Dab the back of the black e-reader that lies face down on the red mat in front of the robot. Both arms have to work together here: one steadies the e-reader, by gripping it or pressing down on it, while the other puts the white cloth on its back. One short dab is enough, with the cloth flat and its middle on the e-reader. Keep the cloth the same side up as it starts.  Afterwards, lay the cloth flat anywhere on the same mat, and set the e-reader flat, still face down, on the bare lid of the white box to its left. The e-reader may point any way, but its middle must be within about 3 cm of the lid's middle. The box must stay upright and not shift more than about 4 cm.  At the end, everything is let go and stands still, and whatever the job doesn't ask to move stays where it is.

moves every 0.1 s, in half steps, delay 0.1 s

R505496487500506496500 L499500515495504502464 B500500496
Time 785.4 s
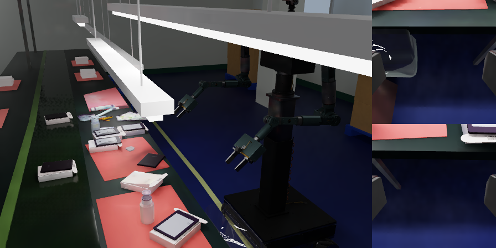C520 R482686803431567472463501593081e611641854 L554685612431567473464501593080e687642659 E500545

R510494478501510492500 L496490528487508506464
R521480444499520485500 L498490563475518510487
R531474418500532478500 L497488593464528516500
R537464394496536475500 L499492611461532518500
R541460383495538473500 L504494617460532517500
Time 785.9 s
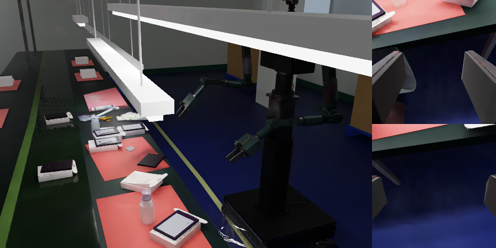C520 R488682791437577487483503599081e612640833 L552683627420553472479519596045e693641670 E500545

R541456379495540473500e465450370 L503492618459532519500
R543458377496538471500e448446398 L500494620460532517500e512470624
R538458386500536472500 L502494616460530517500e492460631
R541458383498538471500 L500490615459530519500
R539458391496534475500e401448463 L501492613461530520500
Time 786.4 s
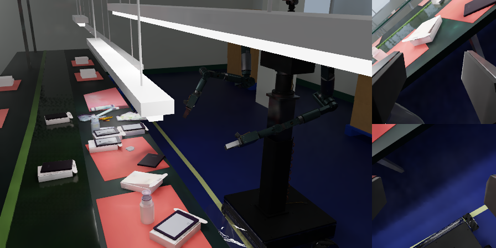C520 R503670756463593506529506596080e600624798 L552681663405527486504557582045e699634698 E500545

R529462406499530478500e397444472 L499486630453536523500
R515474437501520485500 L499490623454534519500
R507482464501512492500 L498490619457532518500
R506494483502506494500e466486504 L498488619459534519500
Re469502520 L499488617457534518500e499520457
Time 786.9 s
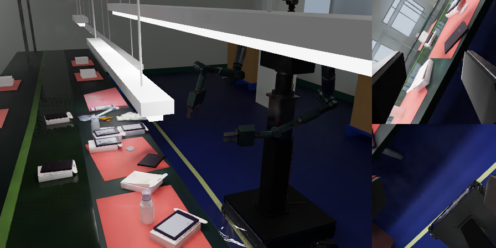C520 R508664740476597510545501589080e585614791 L553679693401508508511585552045e700633700 E500545

R495502507 L497490616456534520500e493522450
R498502506 L497488621456536520500
Re477506521 L497490610460532517500
R499504502e468506529 L498488602463530518500
R493502506 L499490572474520514500e481514465
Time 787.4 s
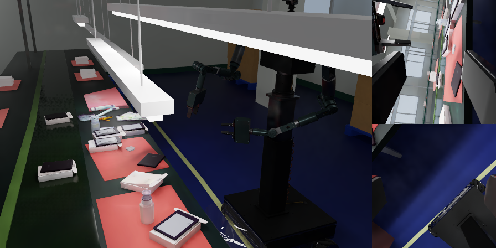C520 R508664740477597511545501589081e579614795 L553678725407501537506599511045e697637692 E500545

L497492542485512507500e487512465
Re476504523 L500492522492508505500
Re474504522 L499494504
R496500505 L498496499
L498496499
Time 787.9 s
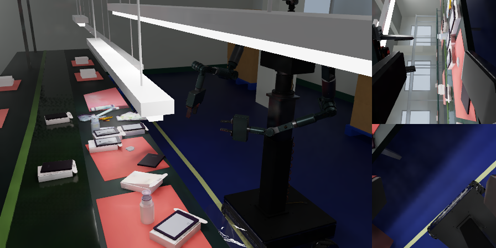C520 R507664741477597512545500589080e576614797 L553677733410501544501600501045e694639688 E500545

L498494499
L498494499
hold
hold
hold
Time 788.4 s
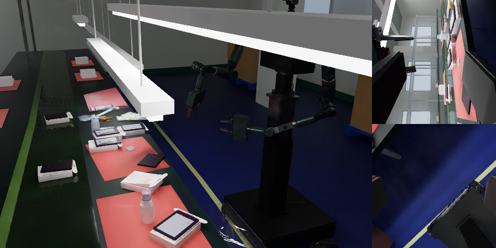C520 R508664741477597511545500589081e575615798 L552677733410501544501600500045e694640688 E500545

hold
R500514500e501518503 L500514500e500514500
R500528500e501530503 L500528500e500528500
R500536500e501538503 L500536500e500534500
R500536500e501538503 L500534500e500534500
R500536500e501538503 L500536500e500534500
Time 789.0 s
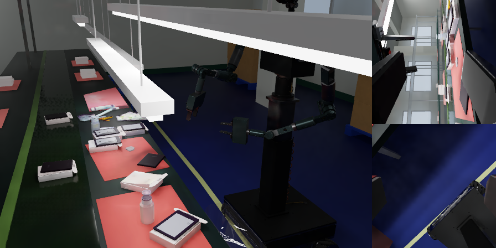C520 R508669741477597512545500589081e575619798 L552682733410500544501600500045e694644687 E500545

R500534500e501538503 L500536500e500534500
R500534500e502538501 L500534500e500534500
R500536500e502536501 L500536500e500534500
R500536500e501536503 L500536500e500534500
R500536500e501538503 L500534500e500534500
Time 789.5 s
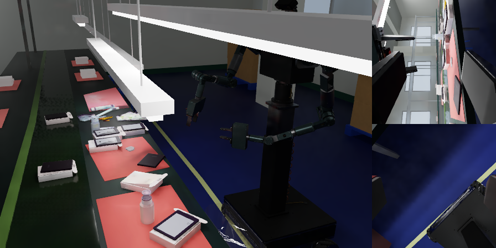C520 R508679741477597512545500589080e575629798 L552691733410501544501600500045e694654687 E500545

R502536501e502538501 L500534500e500534500
R502536501e502538501 L500536500e500534500
R501534498e502536501 L500536500e500534500
R501534498e502536501 L500534500e501534498
R500536500e501536503 L502534501e501534498
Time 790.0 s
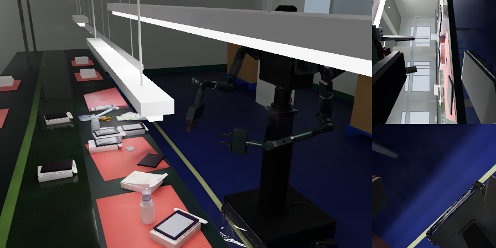C520 R508688741477597512545500589080e575637798 L552700733410501544501600500045e694662687 E500545

R500536500e501538503 L502536501e500534500
R500522500e501526503 L500524500e500524500
R500510500e501514503 L500512500e500510500
R500506500e502508501 L499506502e500506500
R500506500e502510501 L500506500e502508501
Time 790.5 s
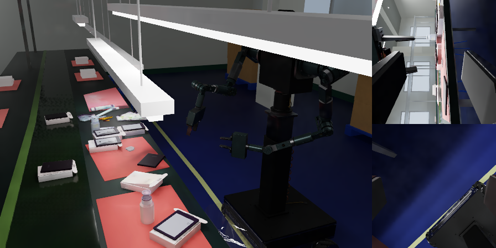C520 R508692741477597512545500589080e575642798 L552705733410501544501600500045e694667687 E500545

R500506500e499512502 L500504500e502510501
R500506500e499514502 L500506500e504512501
R500508500e502510501 L500508500e500508500
R500506500e502508501 L500506500e500506500
R500506500e502510501 L500506500e502508501
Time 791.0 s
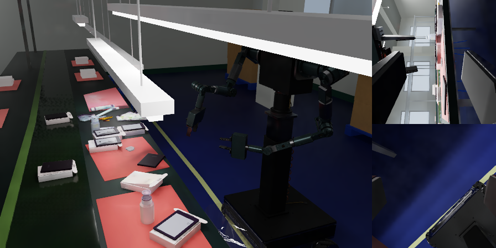C520 R508694741477597512545500589080e575643798 L552706733410500544500600500045e694668687 E500545

R501506498e500512500 L500506500e502510501
R501506498e499514502 L500506500e504512501
R502508501e501512503 L500506500e502508501
R500504500e502508501 L500506500e500506500
R500506500e502510501 L500506500e502508501
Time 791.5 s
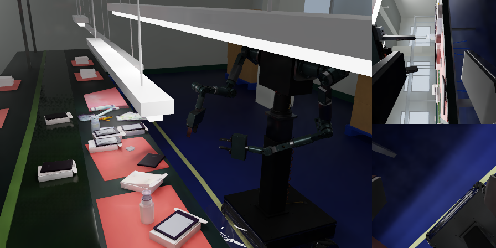C520 R508695741477597512545500589080e575645798 L552707733410500544500600500045e694670687 E500545

R500506500e502512501 L500506500e502510501
R500506500e500514500 L500506500e504512501
R500508500e501510503 L500506500e502508501
R500506500e501508503 L500506500e500506500
R500504500e501508503 L500504500e502506501
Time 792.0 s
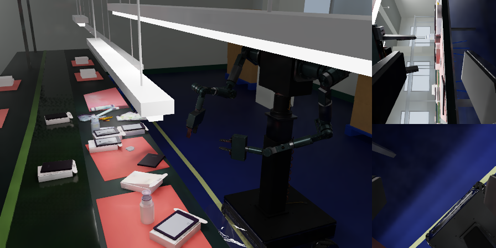C520 R508696741477597512545500589080e574646798 L552709734410500544500600500045e693671687 E500545

Re502508501 Le502506501
Re502508501 Le502506501
Re499508502 Le502506501
Re499508502 Le504506501
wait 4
B505499502
B510499503
B514498504
B517498505
B518497505
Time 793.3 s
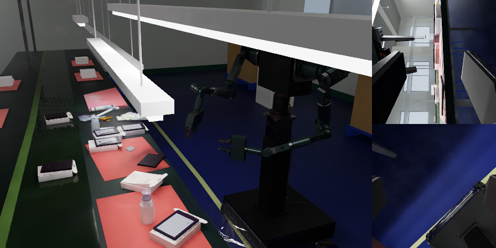C520 R506696740477597512545500589080e573646797 L550709733410501544501600500045e692671687 E500545

B518497505
B519497506
B519497506
B519498506
B518498506
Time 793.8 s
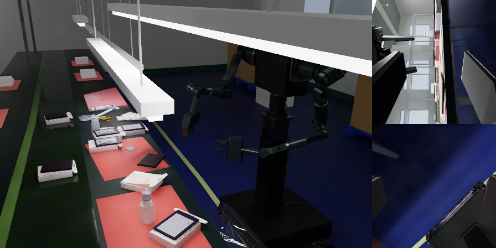C520 R500696736477597511544500590080e566646795 L545709730410501543501600500045e687671686 E500545

B518498506
B518497505
B518497505
B518497505
B518497506
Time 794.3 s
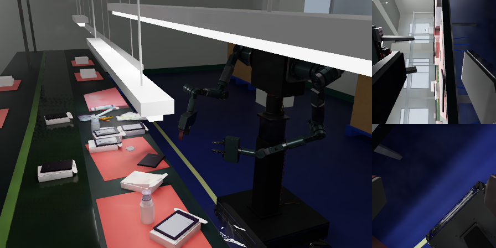C520 R495696733477597511543500590080e560646792 L540709727409501542501600500045e682671685 E500545

B518497506
B519497506
B519498506
B519498506
B518498506
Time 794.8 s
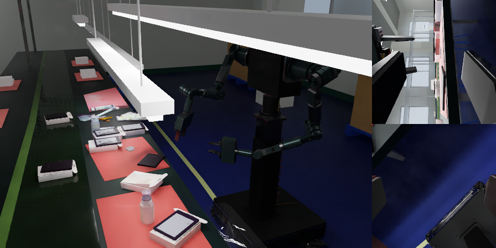C520 R489696729476597511541500591080e553646789 L534709723409501541501600500045e677671683 E500545

B518497506
B518497505
B518497505
B518497505
B519497506
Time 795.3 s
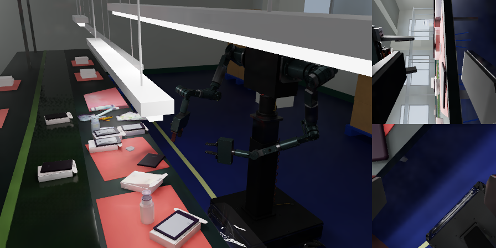C520 R484696725476597510540500592080e548646786 L529709721408501539501600500045e673671682 E500545

B519497506
B519498506
B518498506
B518498505
B518497506
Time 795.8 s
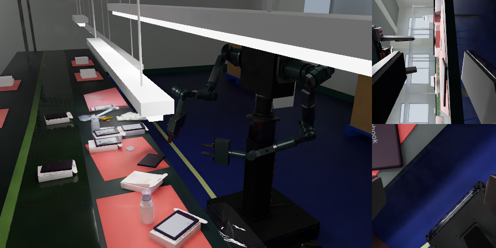C520 R479696721476597510539500592080e542646783 L524709717408501538501600500045e668671681 E500545

B518497506
B518497506
B518497505
B518497505
B518497506
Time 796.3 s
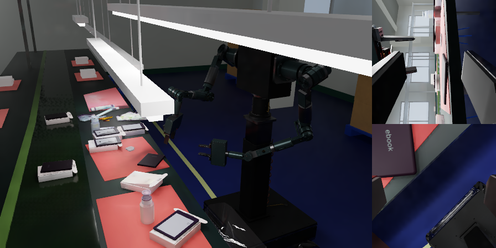C520 R473696717476597510538500593080e536646780 L519709714407501537501600500045e663671680 E500545

B519498506
B519498506
B519498505
B518498505
B518498506
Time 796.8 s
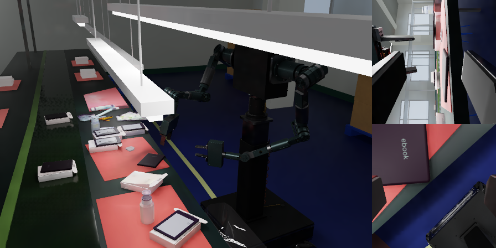C520 R468696713476597509536500593080e529646777 L513709710407501536501600500045e659671678 E500545

B518498506
B518497506
B518497506
B518497506
B518497505
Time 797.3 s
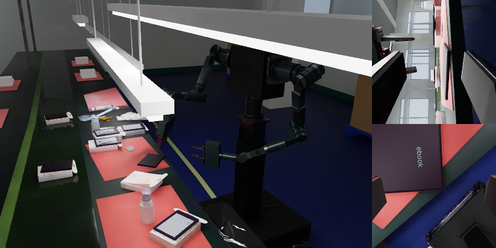C520 R463696709476597509535500594080e523646773 L508709707406501534501600500045e653671676 E500545

B518498505
B519498506
B519498506
B519498506
B518498506
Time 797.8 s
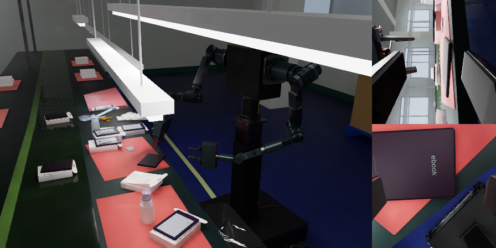C520 R458696705476597509534500594080e517646770 L503709703406501533501600500045e649671675 E500545

B518498505
B518498505
B518498505
B518498506
B518498506
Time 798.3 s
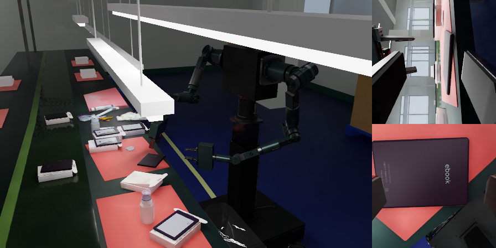C520 R453696701475597508532500595080e511646767 L498709700405501532501600500045e645671674 E500545

B519498506
B519498506
B519498506
B519499505
B513499504
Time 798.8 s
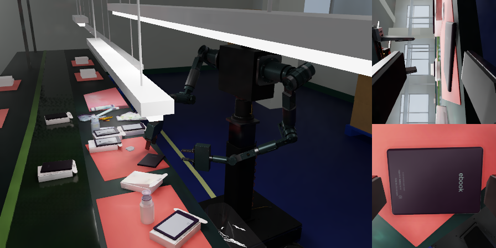C520 R448696697475597508531500595080e506646764 L493709696405501530501600500045e640671672 E500545

B508500502
hold
hold
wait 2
R493506505 L499510506
R483510509 L497520510
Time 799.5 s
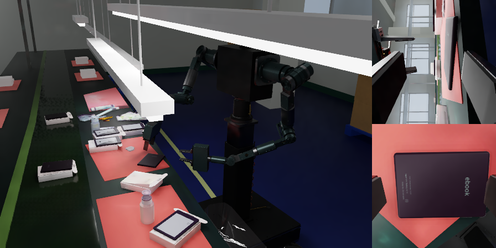C520 R445697695475597508531500595080e502646764 L491710696405501530501600500045e637671672 E500545

R461520520 L494536519503498499500
R447528530497498501500e452504537 L490546526
R447530529e450504540 L490536522e472504496
R446532531 L492524514e482506483
R472528516 L500512509
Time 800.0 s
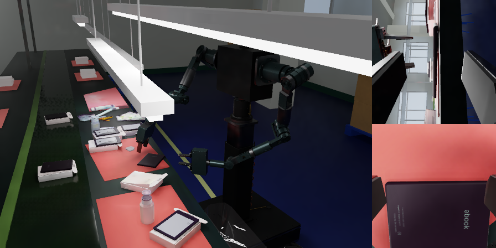C520 R435703701475597507530501595081e495647769 L490718700404501529501600502045e631670674 E500545

R493526505
R499514502
Re491498504
Re491498504
hold
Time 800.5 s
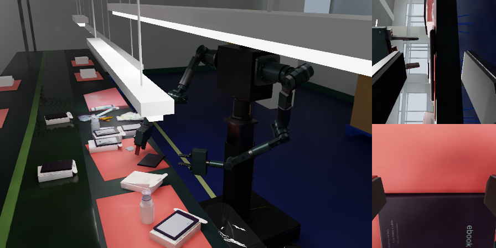C520 R432707702475597506530501595081e494647770 L489719701404501529501600501045e630671673 E500545

hold
hold
R498514499
R496528502
R495538504
R494544503
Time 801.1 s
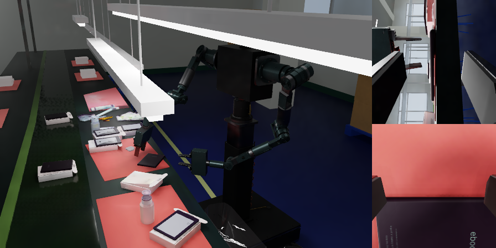C520 R431711702474597506529502596081e493647771 L489719701404501529501600501045e630671673 E500545

R497540505
R499532502e487498506
R503520499e487496506
R503512502
R511508497
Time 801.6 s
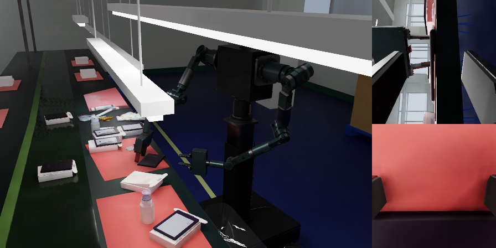C520 R431719703475597507530501595081e493647772 L489719701404501529501600501045e630671673 E500545

R515502494
R522502494
R527502492
R534502489e502506504
R542502487e504506505
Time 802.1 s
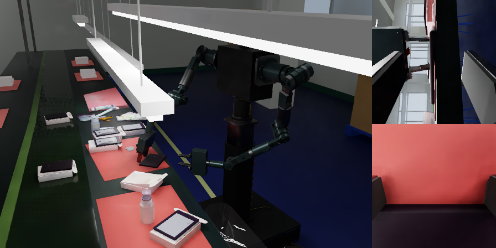C520 R437719700475597506530502595081e495649772 L489719701404501529501600501045e630671673 E500545

R541502489
R539502488
R531502490
R526504491
R511492497
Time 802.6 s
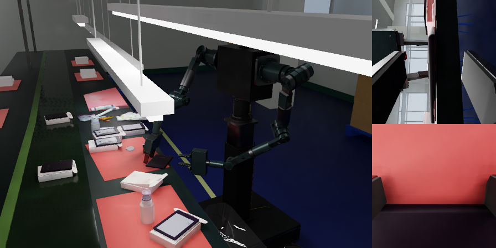C520 R445718698474596506530502595081e497650772 L489719701404501529501600501045e630671673 E500545

R497478501e480494507
R477468508501494498500e464486512
R455458514502488497500
R427474519500476491500
R407494523499464486500
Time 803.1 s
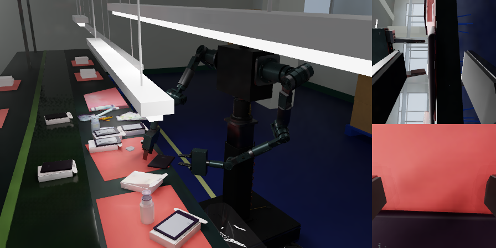C520 R441712699478597505521500598081e490646773 L489719701404501529501600501045e630671673 E500545

R398498530500464484500
R396498529502462485500
R397498527502460485500
R397496527500462484500
R408500524501466487500
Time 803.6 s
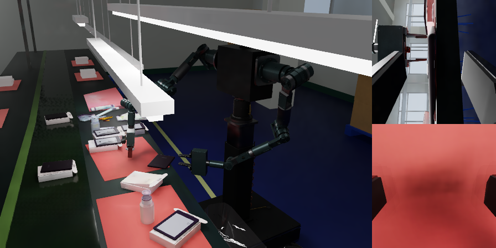C520 R410713708494600500478499598081e474629771 L489719701404501529501600501045e631672673 E500545

R425494522494470494500
R468494500494484494500 L500504500
R488504500502500497500e508520465
R495504493505502491500e510516462 L500494500
R504514489501502489500e505520475 L501488498
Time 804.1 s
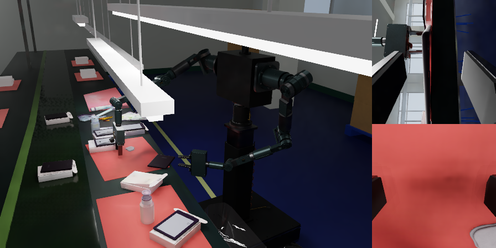C520 R401711710497600498466500594081e467617764 L489721700404500529501600501045e635682673 E500545

R497526494e502524480 L501484498
R499516493e501512487 L500482500
R498506495e500500491 L503480499
R498502495e503494495 L503480499e509490505
R499502493e505492498 L501480498e500470509
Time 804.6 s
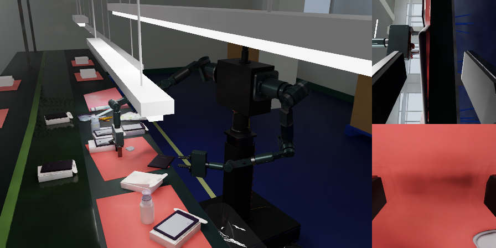C520 R399715711498600501466498594081e467622761 L489721701405500530500600501045e639692672 E500545

R505502487e506492506 L499480493e494458490
Re508490507 L500480491e491448483
Re507486508 L498480495e488442489
Re508488507 L500486496e486442488
Re504486509 L500490496e486442485
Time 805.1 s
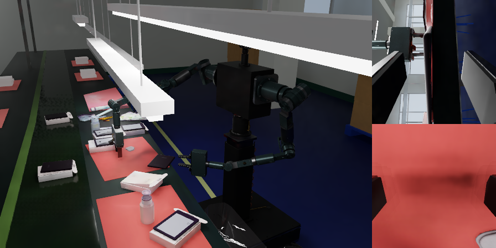C520 R401715709500600499466501594081e467622760 L489720701404500530500600501045e641695675 E500545

Re509490505 L499494497e483442486
Re503484511 Le483442486
R497500505500500500496e509490505 Le483442486
R505502496e503484511 Le482444483
R498498503e509488505 Le484446484
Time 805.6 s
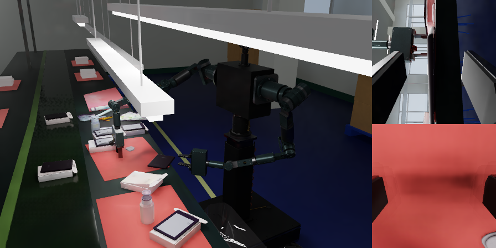C520 R401715709500600499466501594078e467622760 L489719701404500530501600501045e641695675 E500545

Re508488507 Le484450484
R501504498e508492507 L500504500e482452483
Re508490507 L502504501e482448483
Re508488507 Le482448483
Re508488507 Le482450483
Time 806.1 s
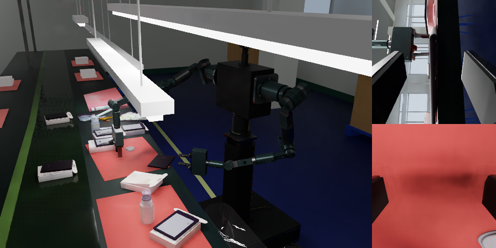C520 R400715710500600499466501594077e464619764 L489719701404500530500600501045e641694675 E500545

Re508488507 Le482450483
Re508488507 Le482450483
R505500512500496500500
R509498521500494500500
R514490549500490500500
R521494565500486500500
R524492576502482501500
R524492578500482500500
